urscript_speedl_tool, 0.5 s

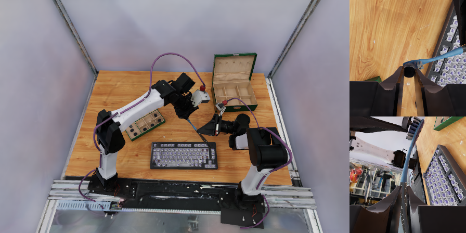R 96 804 403, -98 -2 19, 5 95 32, 9. L 37 778 468, 50 86 12, 26 -1 -97, 14. Camera 954, -2 86 51, 100 3 0

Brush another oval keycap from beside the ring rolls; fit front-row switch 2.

speedl(in_tool([0.000, 0.000, 0.000, 0.00, 0.00, 0.00]), a=5) # right
rq_move(255) # right
speedl(in_tool([-0.001, 0.001, 0.002, 0.00, 0.00, 0.00]), a=5) # left
rq_move(255) # left
